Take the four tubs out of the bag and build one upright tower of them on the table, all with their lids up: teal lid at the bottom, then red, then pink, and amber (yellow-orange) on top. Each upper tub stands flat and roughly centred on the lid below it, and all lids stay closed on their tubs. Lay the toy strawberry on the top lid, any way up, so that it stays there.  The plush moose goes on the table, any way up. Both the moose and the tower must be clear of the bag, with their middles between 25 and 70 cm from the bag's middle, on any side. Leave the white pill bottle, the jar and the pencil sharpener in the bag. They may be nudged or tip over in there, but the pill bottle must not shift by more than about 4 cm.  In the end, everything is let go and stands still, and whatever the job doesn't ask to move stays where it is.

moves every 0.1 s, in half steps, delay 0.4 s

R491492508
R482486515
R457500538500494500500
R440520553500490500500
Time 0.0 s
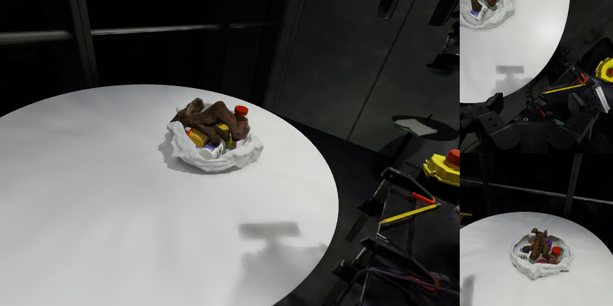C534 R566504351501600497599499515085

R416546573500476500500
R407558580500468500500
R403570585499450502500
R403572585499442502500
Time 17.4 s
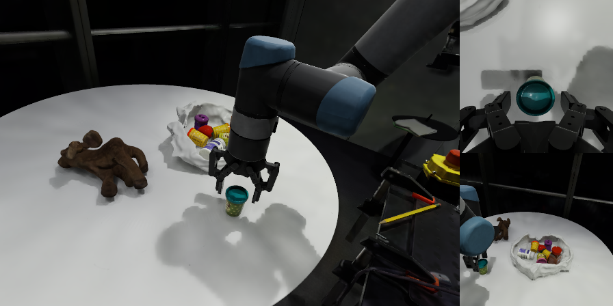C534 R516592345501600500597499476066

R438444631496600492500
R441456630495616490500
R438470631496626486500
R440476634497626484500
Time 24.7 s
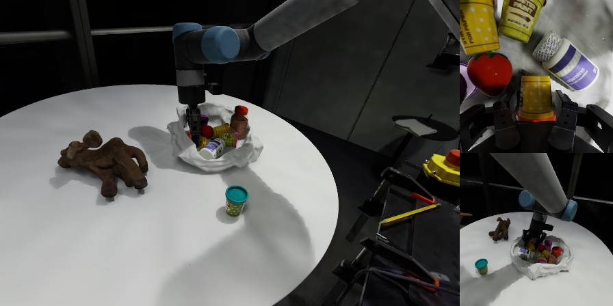C534 R488600403516595475516472405047

R494440513502496501490
R494424513503494499490
R511418491501472496490
R527420471501454496490
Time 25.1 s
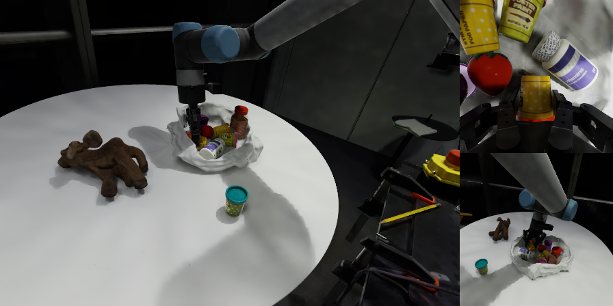C534 R488599403516595475516472405042

R541432448496422492490
R543442443494406487490
R542458438487390481490
R539466441482388477490
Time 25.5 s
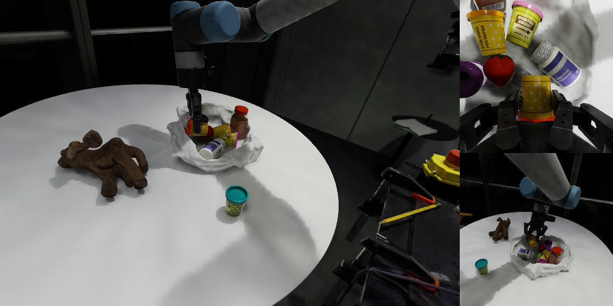C534 R489588404520595477525472407042

R535472442474388472490
R533474441469388468490
R533478441462392464490
R531480441459396461490
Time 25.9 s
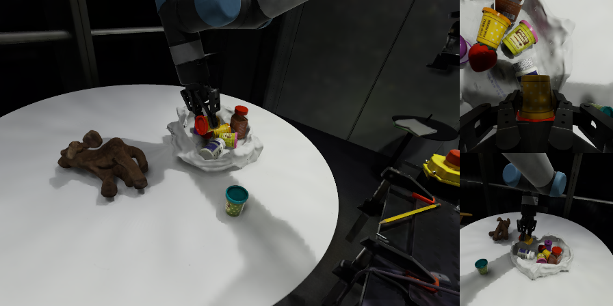C534 R497579394539592489569463438042

R531482441452402454490
R529486438449404451490
R528488438443410445490
R526492435440414441490
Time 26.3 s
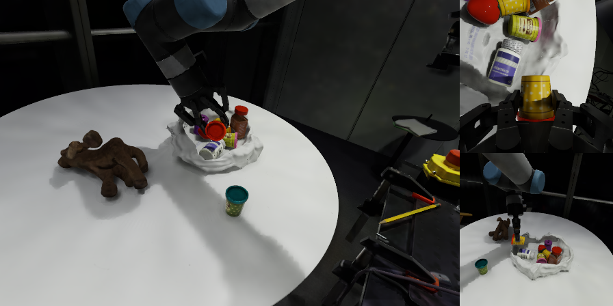C534 R503575384559580505580440504042

R526496435435424436490
R524498434433428435490
R524502430432436433490
R522506423433442431490
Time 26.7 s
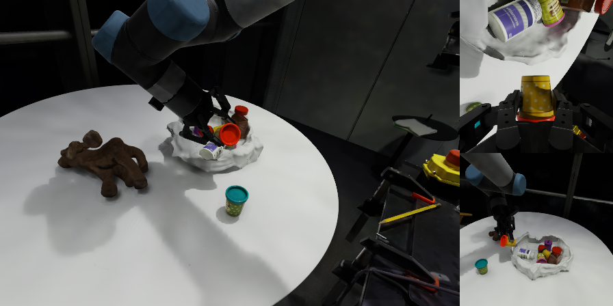C534 R509573373575563521538433564042

R523518415443456438490
R520526412452466448490
R512534432472480469490
R507538456485490482490
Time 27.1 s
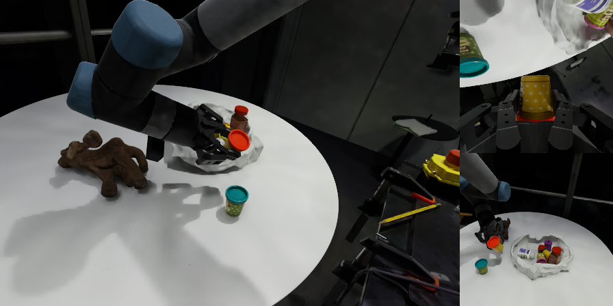C534 R513573361585541534480464591042

R503526480496498494490
R501512490
hold
hold
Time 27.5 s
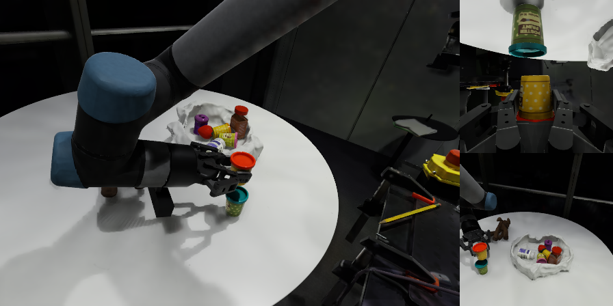C534 R516578347587526542457498590042

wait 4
R502508501502500501490
R503518503504500501490
R503524503
R502524501
R502520501
R502518501
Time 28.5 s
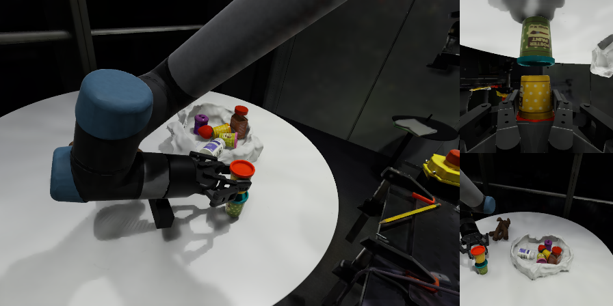C534 R517581346587525542456500590042

R499510502
R499504502
hold
hold
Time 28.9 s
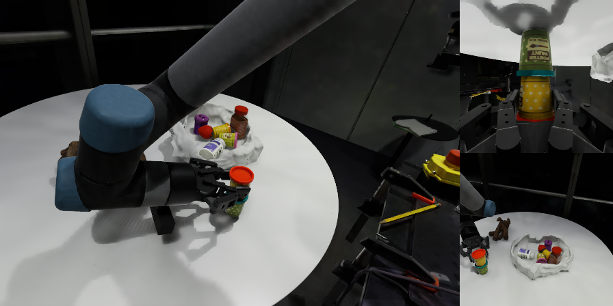C534 R517585346587525543456499590042

hold
R500500500500500500524
R500500500500500500524
R500500500500500500524
R500500500500500500518
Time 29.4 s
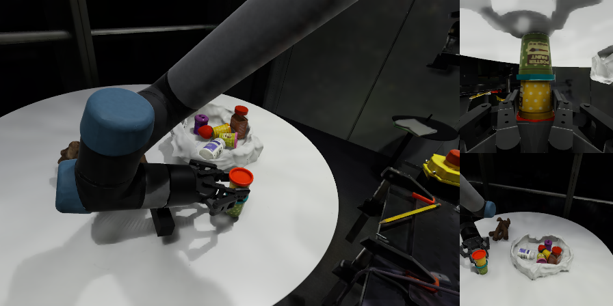C534 R517585346587525543456499590042

R480488491500500500505
R460476482
R439462486502500505500
R433458498503498510500
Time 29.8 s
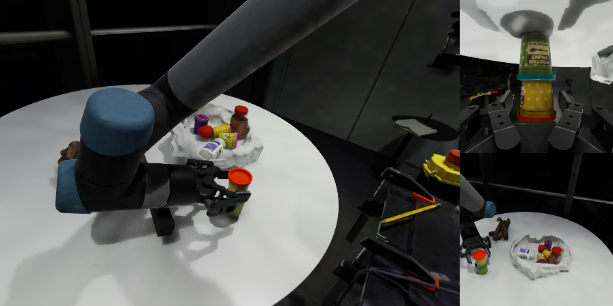C534 R517585346587525543456499590063

R433458536507496523500
R437460567511492537500
R457468589514492553500
R472474590514492560500
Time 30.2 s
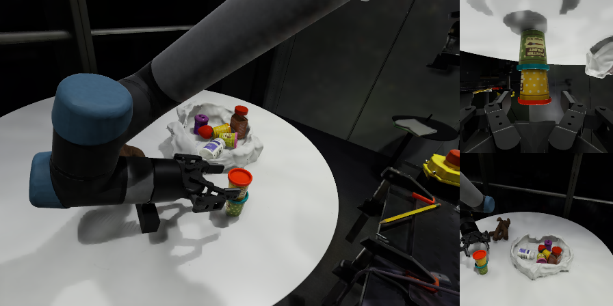C534 R509581344587526543456498590066

R490482585511496561500
R495486583510498558500
R507492578507500555500
R512496578507502555500
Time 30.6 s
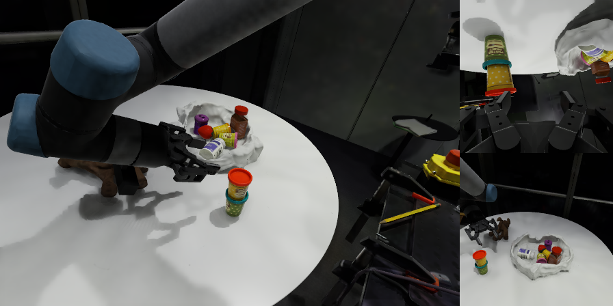C534 R499575356576543549455480587066

R518500576503502558500
R520502577501504559500
R526506579498506563500
R531510582496508562500
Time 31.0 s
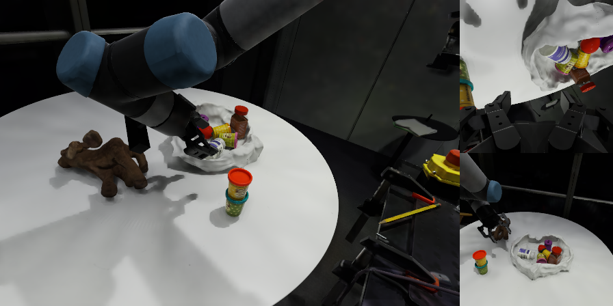C534 R499574371555565553465460585066

R545522591495508559500
R556530603493508557500
R549538586493504538500
R535540565495502520500
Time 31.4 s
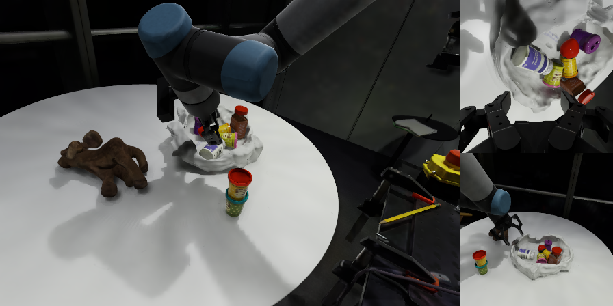C534 R503576385529581552486450586066

R516528529
R508514513
hold
hold
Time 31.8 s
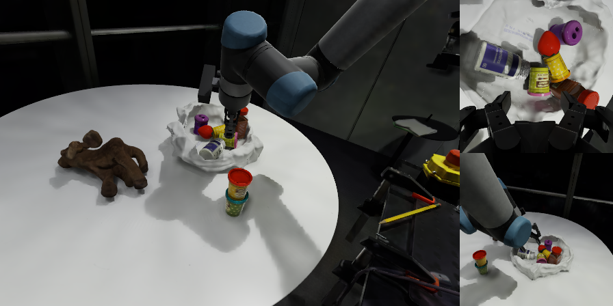C534 R512582402505588548504452588066

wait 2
R501514509497500501481
R502530520493500502481
R502548530493500502483
R502556532493500502500
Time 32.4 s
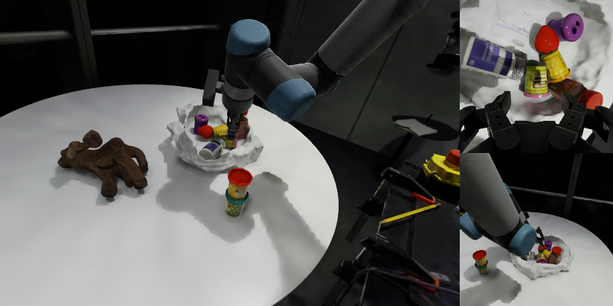C534 R513584404504588547505453588066

R503554528
R502548524
R500534519
R499528515
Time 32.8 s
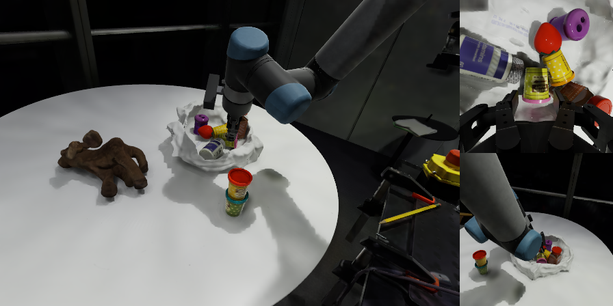C534 R513590408503590544505456590047

R499514508
R501506504
hold
hold
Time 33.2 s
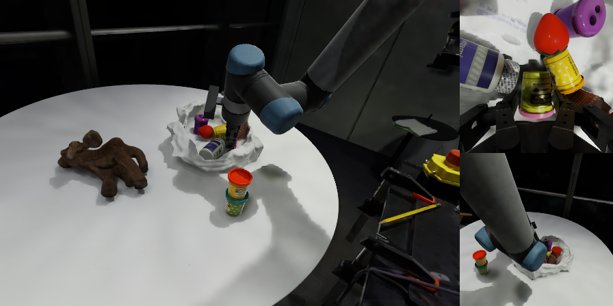C534 R514598412503590543506457590047

hold
hold
R498500499500500500460
R498498499500500500460
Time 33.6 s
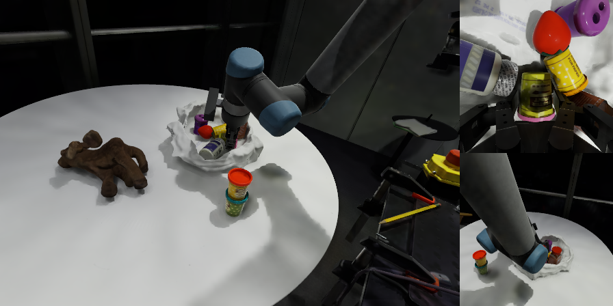C534 R514600413503590543506457590047

R498498499500500500460
R501500498500500500460
R499482491500500500460
R498464482500500500460
R497428465494506504490
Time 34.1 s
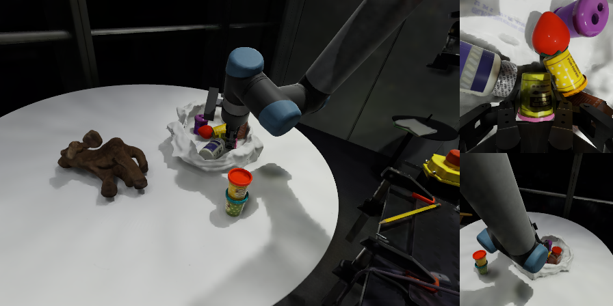C534 R514600413503590543506457590041

R497406453489512509490
R500396432463534521490
R503402423441552531490
R507422416421572532490
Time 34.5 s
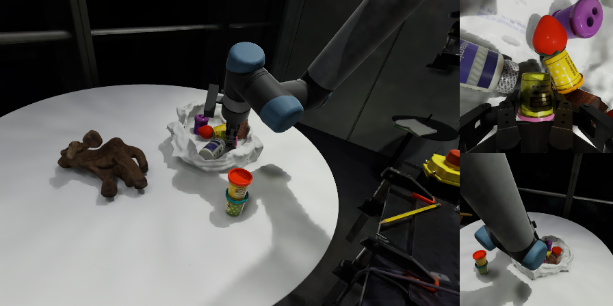C534 R514596411503590543506457590041

R509436418415578526490
R509450418409582513490
R509452418406580504490
R507460416402574490490
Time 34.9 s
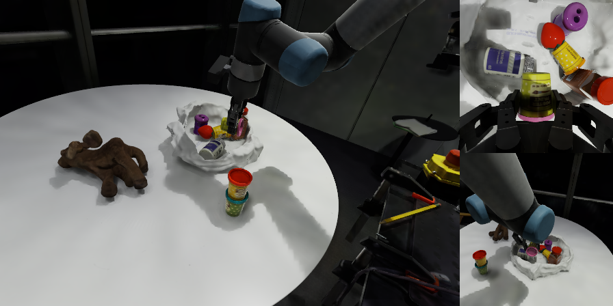C534 R514579399497598517532485593041

R506464413399570480490
R506470413397562467490
R506472415398556459490
R503478410398542453490
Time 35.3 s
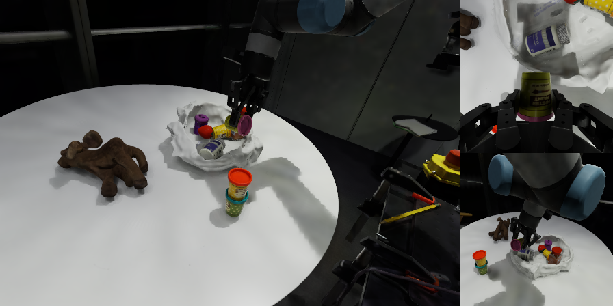C534 R516570383485592464573535559041

R501480403399534449490
R498494400418520455490
R498506400437512462490
R495526427467504480490
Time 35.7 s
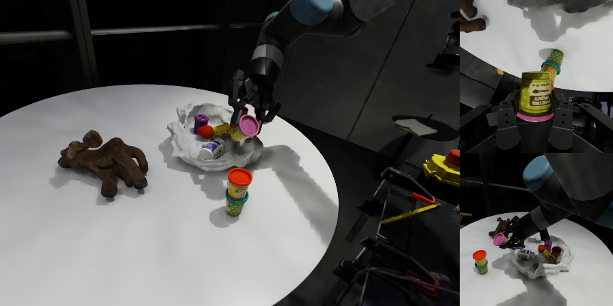C534 R517564366478556421593536500041

R497534453480502489490
R498526480
R499512489
R501502496
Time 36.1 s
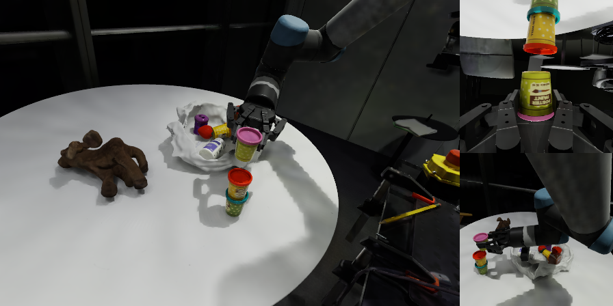C534 R517563349476519405597504476041

R501502496
R501502496
R501502496
hold
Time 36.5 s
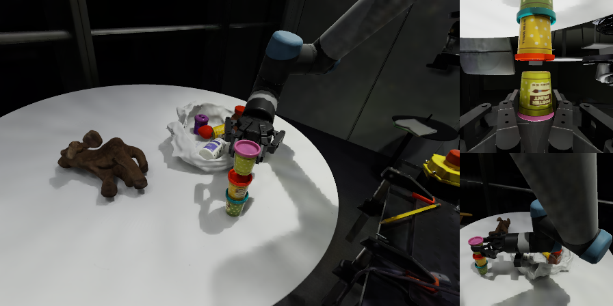C534 R516567345476515404597500476041

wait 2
R497508501
R497516503497500501490
R497522503
R497522501
R497516501
R499514502
R499506504
R499504504
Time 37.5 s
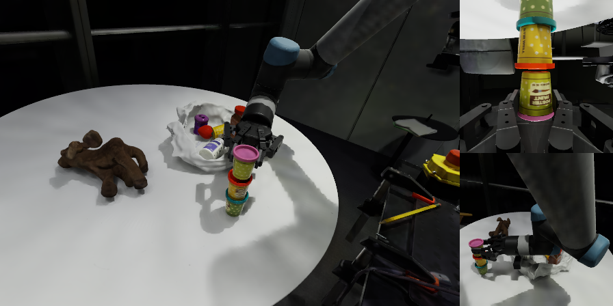C534 R516570345476513404597500476041

hold
hold
hold
hold
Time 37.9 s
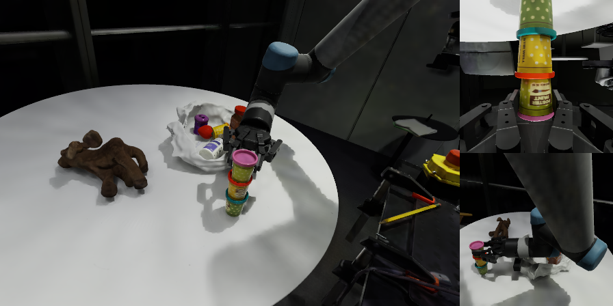C534 R516572345476513404597500476041

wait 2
R499500502500500500525
R499498502500500500525
R500498500500500500525
R500498500500500500518
R506490521500500500506
R509480541
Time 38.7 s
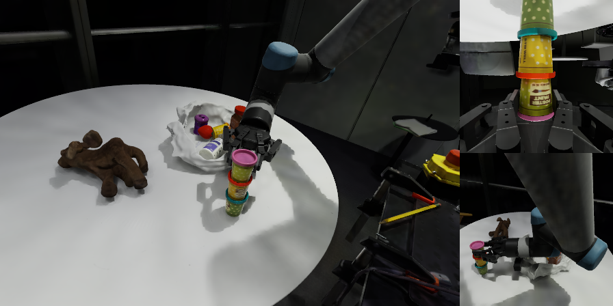C534 R516572345476513404597500476045

R512472582513498513500
R510472607524496523500
R503480621548486546500
R495488614566480561500
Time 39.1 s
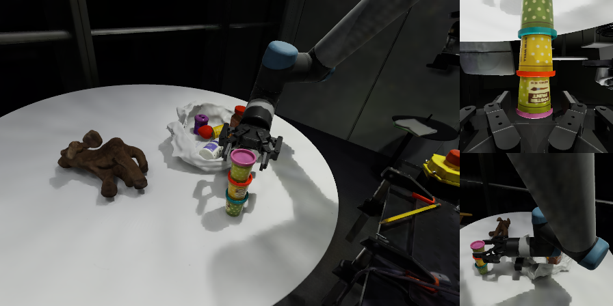C534 R516571347476513404597500476066

R489498602579466571500
R489500594582460570500
R487504587582448564500
R486504584581444561500
